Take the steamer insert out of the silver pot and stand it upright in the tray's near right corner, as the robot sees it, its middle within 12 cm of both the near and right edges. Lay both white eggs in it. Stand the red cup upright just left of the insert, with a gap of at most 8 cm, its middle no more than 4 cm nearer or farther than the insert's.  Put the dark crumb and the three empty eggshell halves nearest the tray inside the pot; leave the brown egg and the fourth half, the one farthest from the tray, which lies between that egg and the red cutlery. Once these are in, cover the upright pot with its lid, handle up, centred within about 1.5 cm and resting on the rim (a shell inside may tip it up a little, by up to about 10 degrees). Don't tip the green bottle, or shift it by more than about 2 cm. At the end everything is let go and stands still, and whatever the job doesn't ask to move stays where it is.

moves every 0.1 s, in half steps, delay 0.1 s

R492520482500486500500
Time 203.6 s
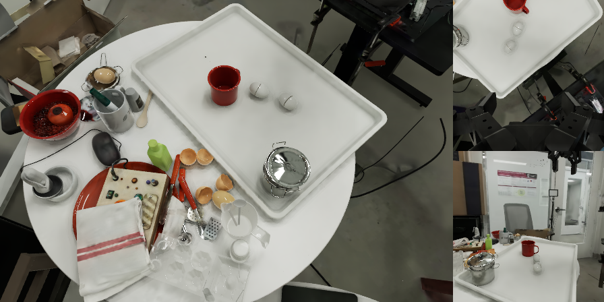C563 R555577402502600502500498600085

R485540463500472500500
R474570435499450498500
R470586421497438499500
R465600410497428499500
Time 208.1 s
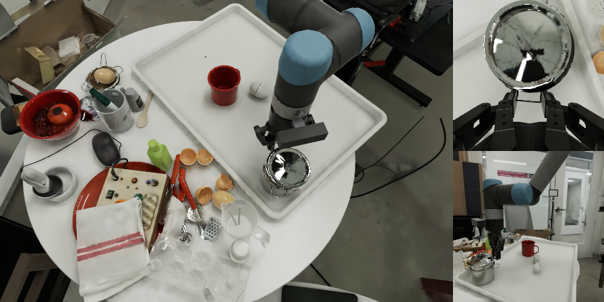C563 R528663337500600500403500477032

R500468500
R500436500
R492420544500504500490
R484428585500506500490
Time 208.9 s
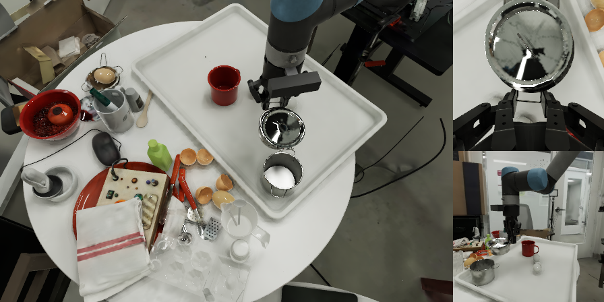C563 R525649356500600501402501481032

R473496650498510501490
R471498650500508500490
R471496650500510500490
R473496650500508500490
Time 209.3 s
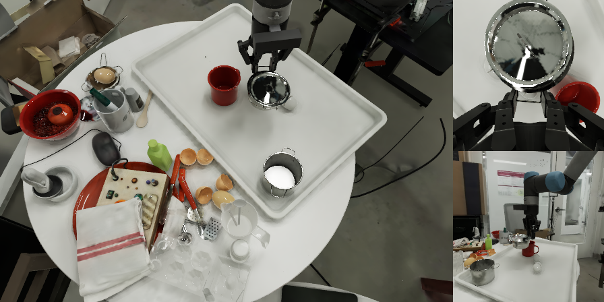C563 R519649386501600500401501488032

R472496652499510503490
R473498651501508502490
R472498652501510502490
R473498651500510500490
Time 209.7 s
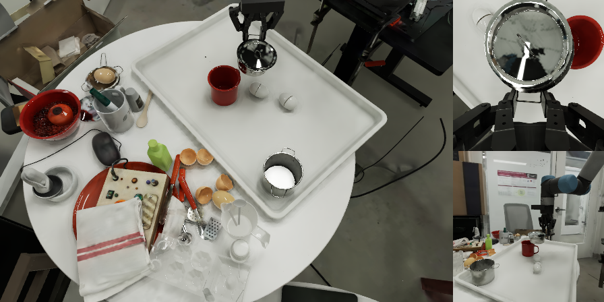C563 R515648413500600500400500494032

R473498651500510500490
R473498651500510500490
R473500651500508500490
R475504651500508500490
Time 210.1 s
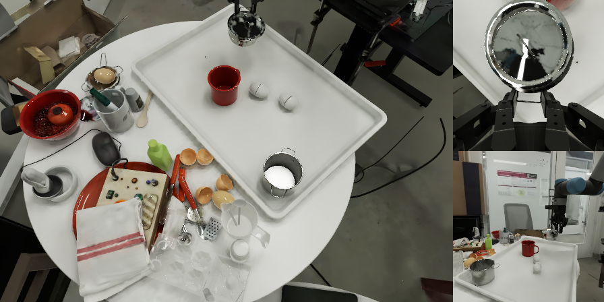C563 R510648440500600500400500500032

R475528646500508500490
R474550638500510500490
R480584604500506500490
R486604575500504500490
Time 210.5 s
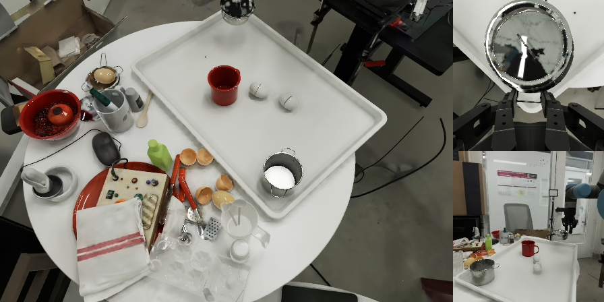C563 R505654466500600500400500505032

R495604531
R500588513
R501558502
R503540501
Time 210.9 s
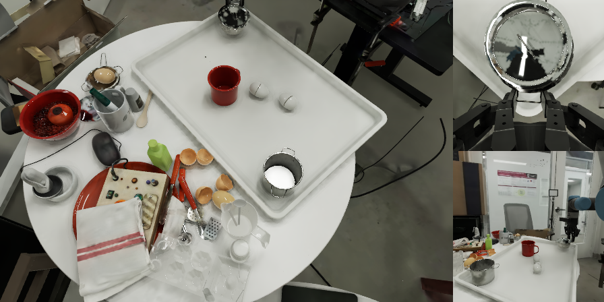C563 R504670472500600500400500506032

R503518501
R502508499
hold
hold
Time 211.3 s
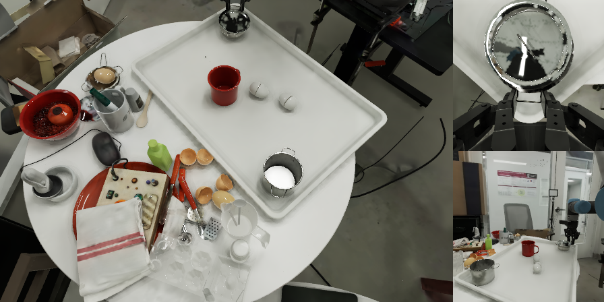C563 R504674472500600500400500506032

R500502500500500500517
R500502500500500500517
R500472500500500500517
R500444500500500500511
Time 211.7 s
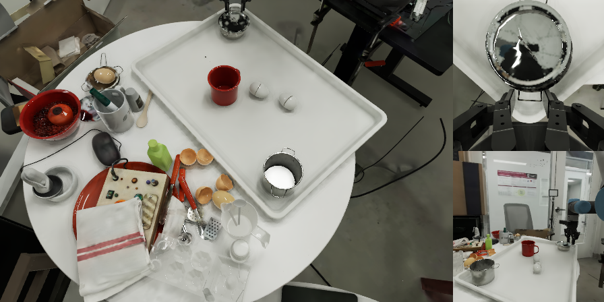C563 R504674472500600500400500506043

R482418471
R465416439
R443442401
R435470385
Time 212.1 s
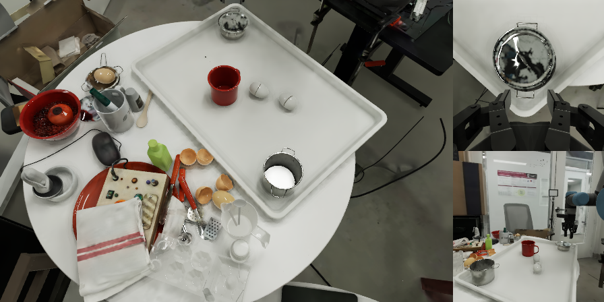C563 R501661466500600500400500506049

R427502373
R427512373
R433528381
R439534389
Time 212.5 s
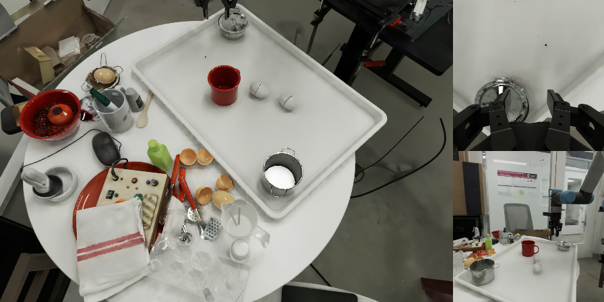C563 R490660447500600500400500506049

R457546418
R469554444
R488540475
R494518487
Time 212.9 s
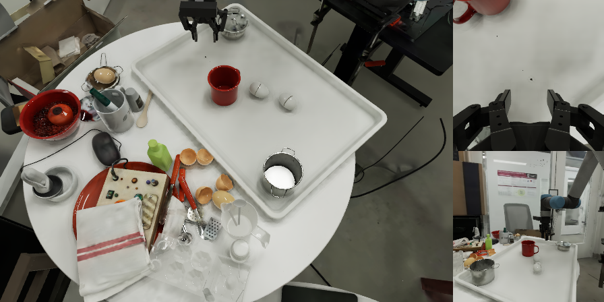C563 R481668430500600500400500506049

hold
hold
hold
R497522499500500500465
R496546500500500500465
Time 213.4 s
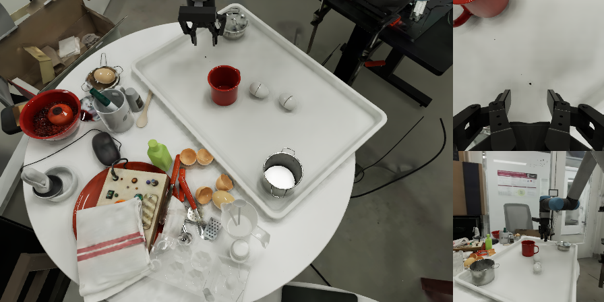C563 R480670429500600500400500506048

R496560502499500498466
R498554501500500500480
R500538500500500500495
R500528500
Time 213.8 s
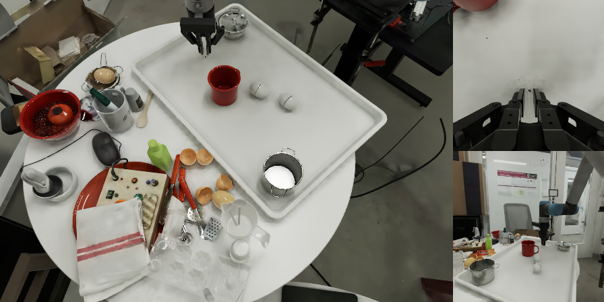C563 R480678429500600500400500506013

R500518500
R500516500
R498508501
R500504500
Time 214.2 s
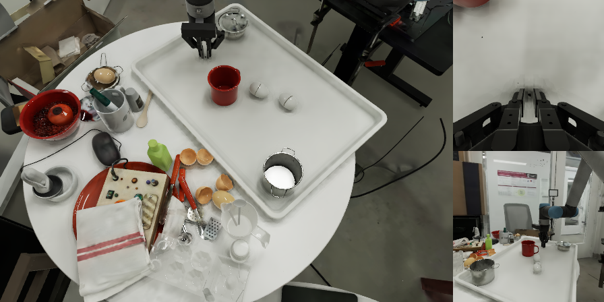C563 R480682429500600500400500506013

hold
hold
hold
R500502500
R500504500
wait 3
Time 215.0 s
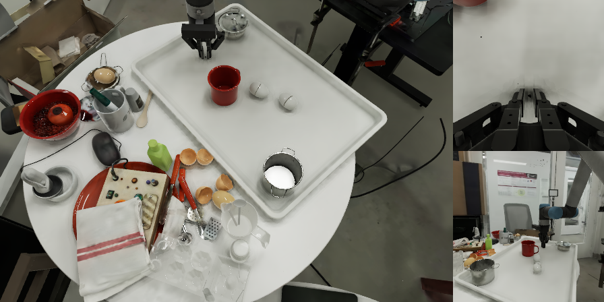C563 R480683429500600500400500506013

hold
hold
R500502500
hold
hold
hold
hold
R500502500
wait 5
R501498502
R501494502
R500496500
R500500500
hold
hold
hold
hold
R500500500500500500487
R500500500500500500487
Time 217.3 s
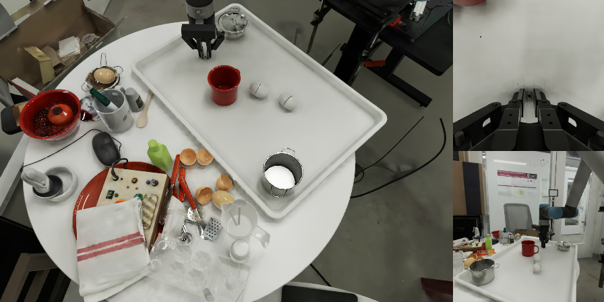C563 R480683429500600500400500506013

R500500500500498500488
hold
R500480500
R500462500
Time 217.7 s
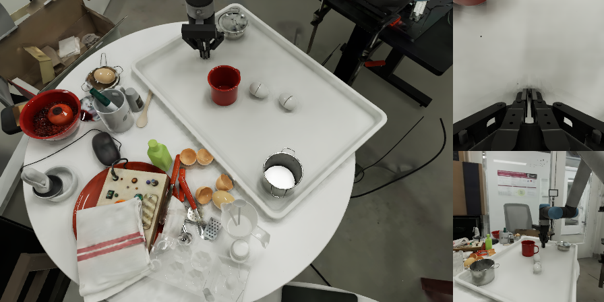C563 R480683429500600500400500505005

R500438500
R500432500
R500450500
R500476500
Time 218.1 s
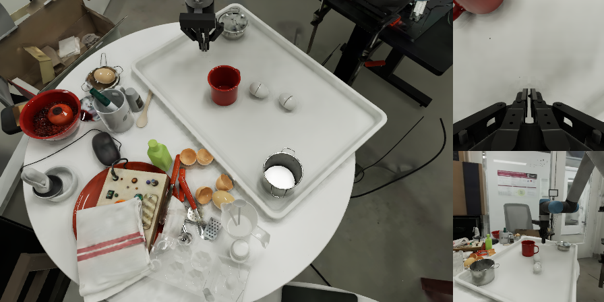C563 R480674429500600500400500505005

hold
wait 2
R503470496
R506442493
R518412463
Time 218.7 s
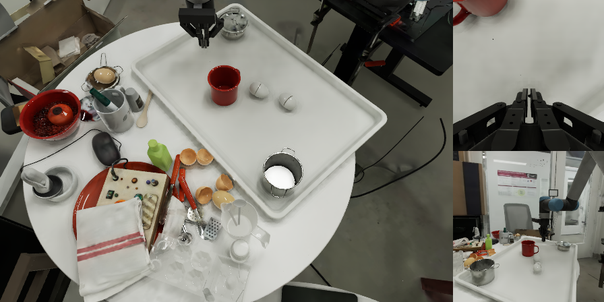C563 R480669429500600500400500505005

R529406435
R548426398
R555452382
R563486369
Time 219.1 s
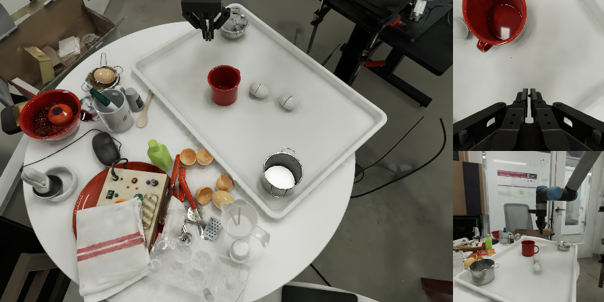C563 R484655420500600500400500505005

R562498367
R564508367
R562508367
R563512369
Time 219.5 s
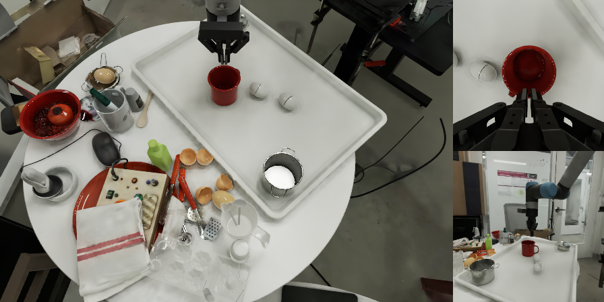C563 R497654393500600500400500505005

R562512367
R562512367
R561512366
R562512367
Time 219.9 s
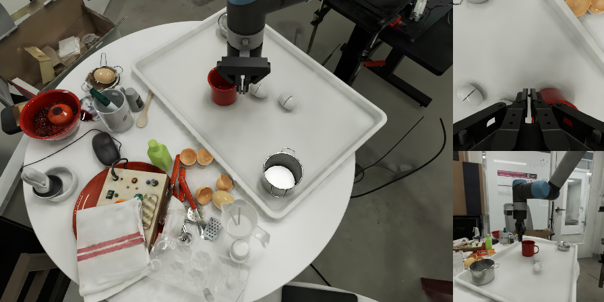C563 R508655370500600500400500505005

R562514367
R564512367
R564514367
R561512375
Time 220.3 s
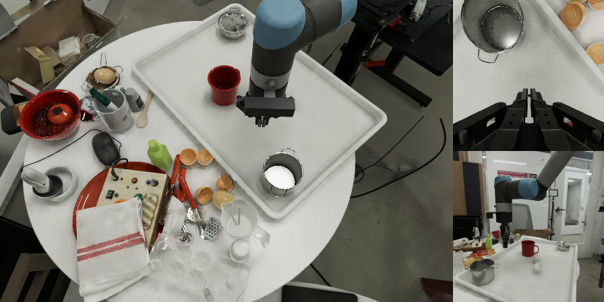C563 R518657349500600500400500505005

R557514381
R547512403
R539512418
R522508457
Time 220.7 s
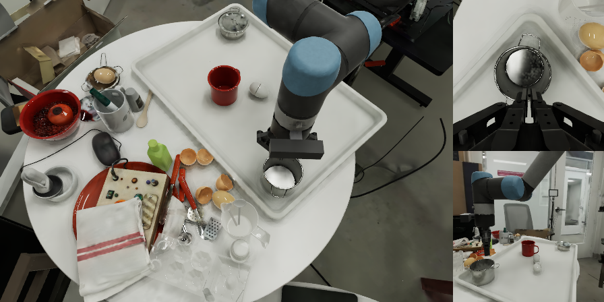C563 R528658326500600500400500505005

R510506480
R502504499
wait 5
R500522500
R500544500
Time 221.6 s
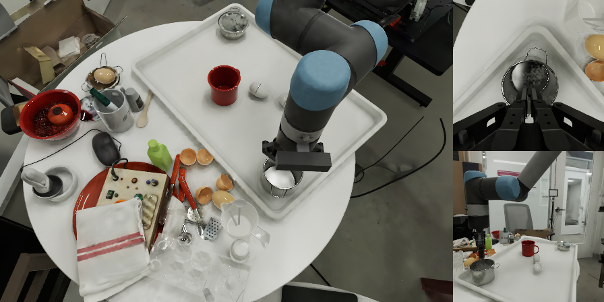C563 R530659322500600500400500505005

R500556500
R501552502
R501548502
R501548502
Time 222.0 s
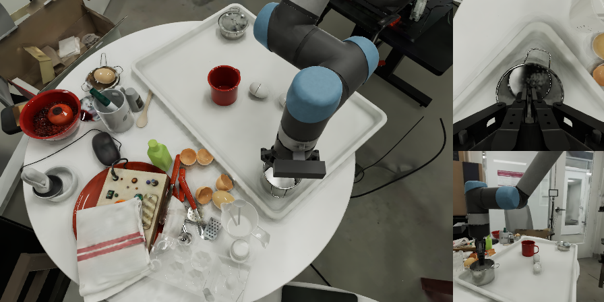C563 R530668322500600500400500505005

R501546502
R501544502
R501528502
R500512500
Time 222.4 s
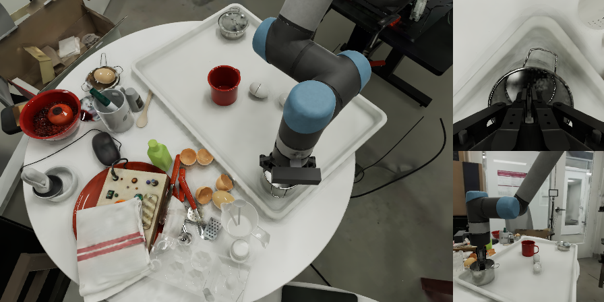C563 R530675322500600500400500505005

R498500501
hold
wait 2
R500500500500500500514
R500500500500500500510
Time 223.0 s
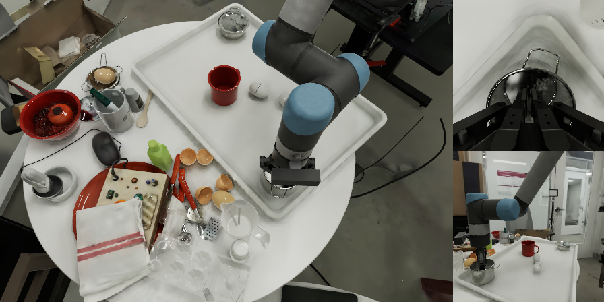C563 R530677322500600500400500505005

R500472500500500500510
R498442501
R483406506498506501500
R465392510499510503500
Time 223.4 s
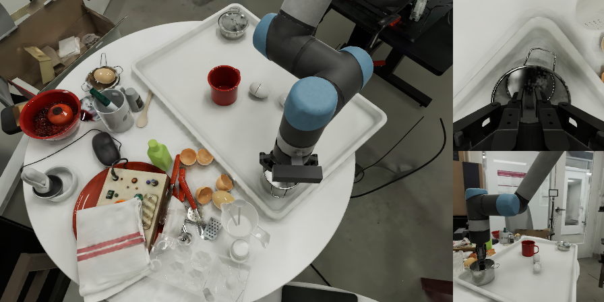C563 R530673322500600500400500505014

R418410523499524507500
R385436532501534511500
R358466542497544512500
R358474542497544512500
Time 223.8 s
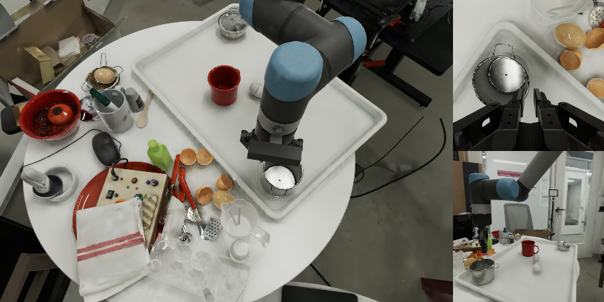C563 R516657327496600500402496520014

R358484542497542512500
R358484542497542512500
R365490541497540512500
R371492540496540511500
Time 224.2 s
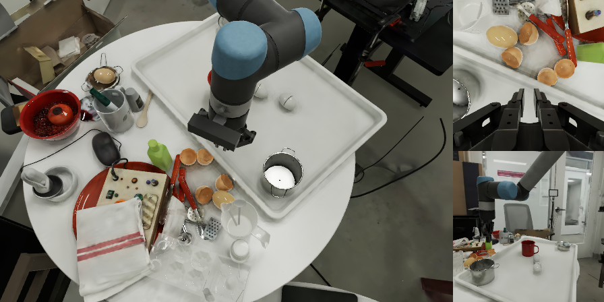C563 R494654333489599500410490542014

R395502531495532509500
R415508526496526506500
R454508515498514505500
R477504507499506503500
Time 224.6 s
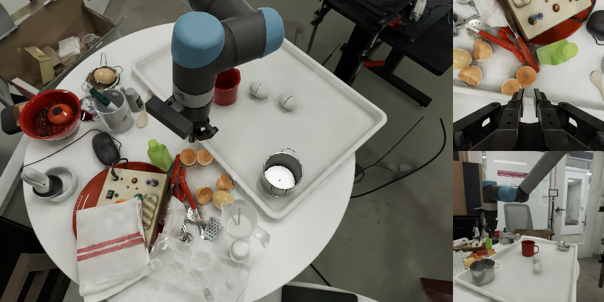C563 R474654339483599501422486561014

R496500502
hold
hold
hold
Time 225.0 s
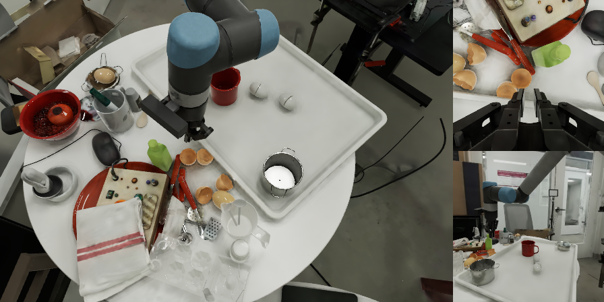C563 R472655340483598501423486562014

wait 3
R494532501500500500508
R487566501500500500508
R483588501500500500507
R483586501
R487574500
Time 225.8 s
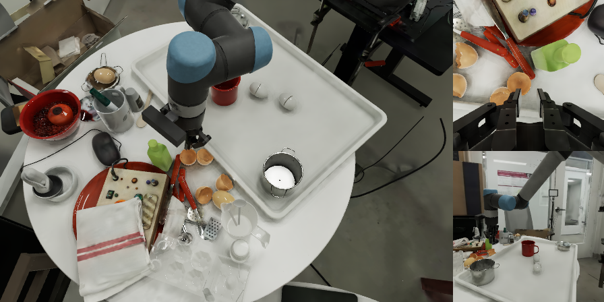C563 R470665340483598501423486562022

R489566501
R493548499
R494540501
R496522500
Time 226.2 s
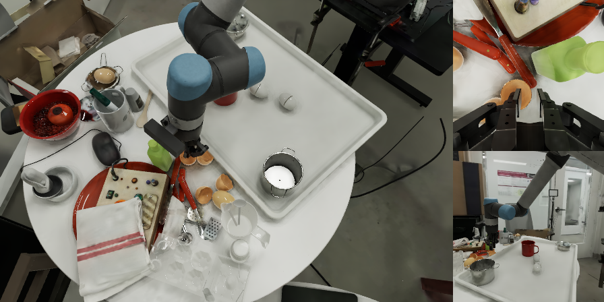C563 R468676340482598501423486563022

R498512501
hold
hold
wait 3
R500500500500500500478
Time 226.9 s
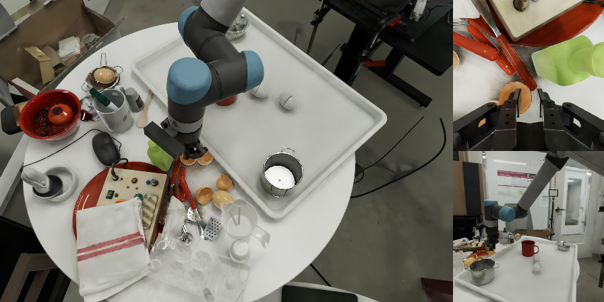C563 R468678340483598501423486562022

R500498500500500500478
R500498500500500500480
R500498500500500500493
R500498500500500500493
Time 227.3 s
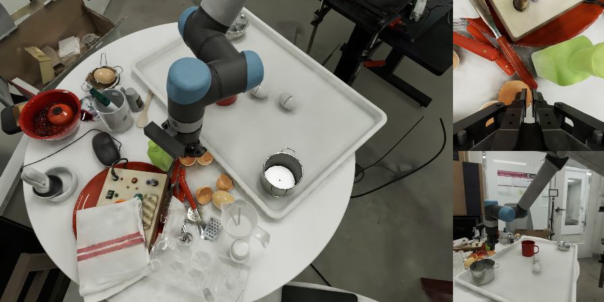C563 R468678340483598501423486562007

R500498500500500500493
hold
R502468499
R502438499
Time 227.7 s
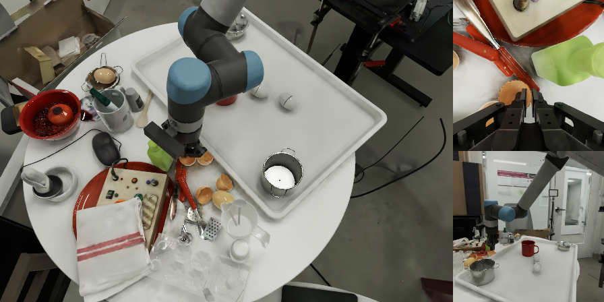C563 R468678340483598501423486562007

R530404493501500497494
R555390485500500496494
R597404472500500491494
R620424464498500492494
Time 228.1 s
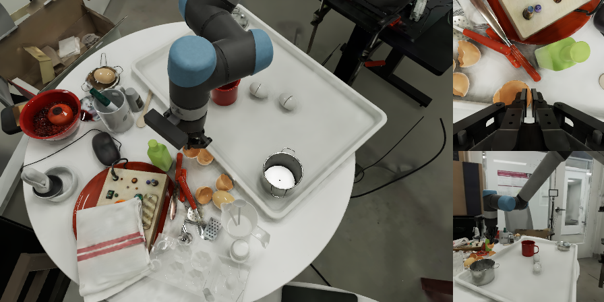C563 R474663339485599501423487562006

R642452458499500489494
R644462459499500489494
R646472458499500487494
R648474458499500489494
